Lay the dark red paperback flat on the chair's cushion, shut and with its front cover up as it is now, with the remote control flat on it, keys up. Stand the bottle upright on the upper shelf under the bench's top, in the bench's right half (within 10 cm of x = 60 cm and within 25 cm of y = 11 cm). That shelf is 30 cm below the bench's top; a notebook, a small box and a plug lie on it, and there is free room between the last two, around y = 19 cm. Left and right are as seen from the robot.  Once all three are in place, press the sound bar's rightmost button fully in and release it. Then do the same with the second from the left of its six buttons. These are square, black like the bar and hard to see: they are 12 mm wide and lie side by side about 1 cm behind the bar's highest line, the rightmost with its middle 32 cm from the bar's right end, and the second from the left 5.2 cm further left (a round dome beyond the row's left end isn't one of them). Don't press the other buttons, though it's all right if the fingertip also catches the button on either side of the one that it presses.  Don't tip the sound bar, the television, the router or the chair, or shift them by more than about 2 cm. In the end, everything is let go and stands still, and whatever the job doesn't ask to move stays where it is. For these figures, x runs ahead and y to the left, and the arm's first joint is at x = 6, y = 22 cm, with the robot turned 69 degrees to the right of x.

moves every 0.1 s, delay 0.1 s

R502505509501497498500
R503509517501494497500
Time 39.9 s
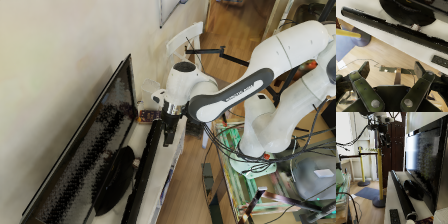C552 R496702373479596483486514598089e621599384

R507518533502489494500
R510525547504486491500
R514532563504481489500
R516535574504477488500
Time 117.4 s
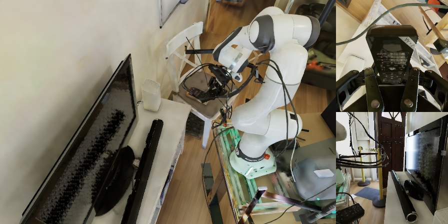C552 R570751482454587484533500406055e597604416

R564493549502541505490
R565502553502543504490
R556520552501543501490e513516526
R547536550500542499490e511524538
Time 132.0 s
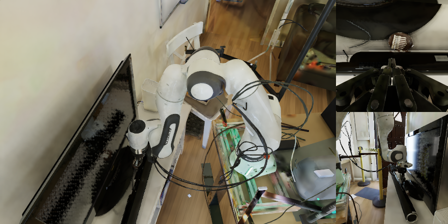C552 R462784387494600501521500598000e531627393

hold
R501500500
R502502500
R502503500
R503505500
R503506500
R504507500
R504509501
R505511501
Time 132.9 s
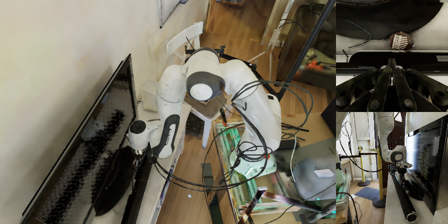C552 R462785386493600501521501598000e530628393

R506510500
R506509500
R507509499
R507509499
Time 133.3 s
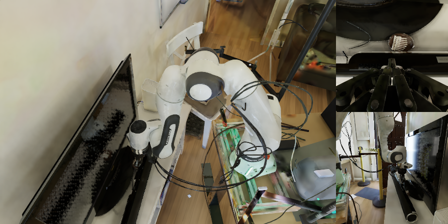C552 R462786387492600500522501598000e530628393

R507509499
R507509499
R507509499
R508509499
R508509499
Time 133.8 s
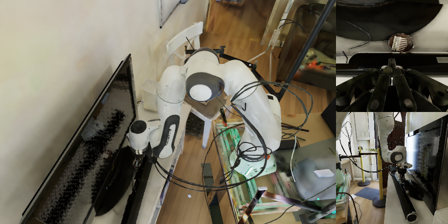C552 R462786387492600501521501598000e530628393

R503500500
R498491501
R495488496
R492484492
R492485481
R493487473
R495490470
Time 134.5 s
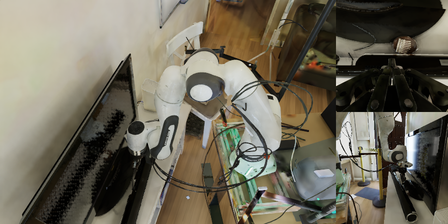C552 R458784381492600500520502598000e530628391

R496493469502502498500
R499497477502503498500
R501501487502503498500
R502502497502503498500
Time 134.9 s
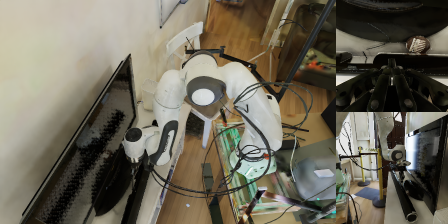C552 R458784373492600500519502598000e529628388

R501501503502503498500
R500500505502503499500
R499498504502503499500
R499498502501503499500
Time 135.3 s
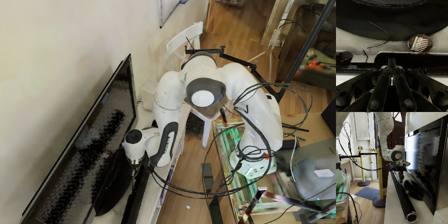C552 R458785374493600500519501598000e529629387

R499497501501503499500
R499498501
R500498500
hold
